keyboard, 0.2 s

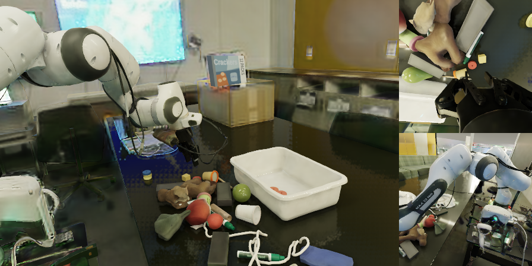R -60 435 1008, 19 97 15, -58 -1 81, 53. Camera 528, -2 30 95, 100 7 0

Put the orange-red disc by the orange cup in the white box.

> d1 f3 w1 x1
